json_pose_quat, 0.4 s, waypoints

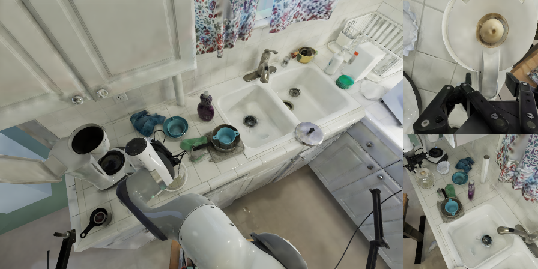R 338 342 323, 0 0 -100, -69 -72 0, 55. Camera 67 134 1205, 51 2 -86, 2 -100 -1
{"arm": {"position": [0.338, 0.342, 0.323], "rotation": [0.002, 0.929, -0.371, 0.000], "gripper": 0.055}}

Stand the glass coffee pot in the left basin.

{"arm": {"position": [0.339, 0.345, 0.313], "rotation": [-0.004, 0.929, -0.370, 0.004]}}
